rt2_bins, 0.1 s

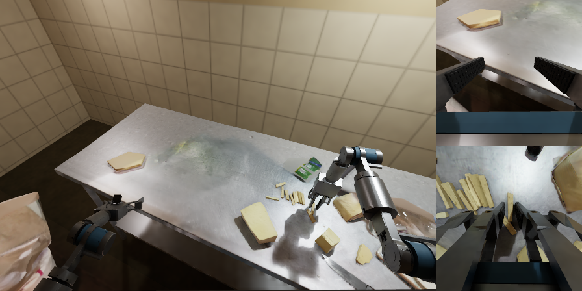R 554 -425 23, 8 -4 -100, -40 -92 0, 21. L 569 392 60, 73 0 -68, -1 -100 -2, 93. Base. Camera 51 1 863, 73 0 -68, 0 -100 -1

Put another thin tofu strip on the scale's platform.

0 128 128 126 128 128 128 200 128 128 128 128 128 128 2 128 128 128
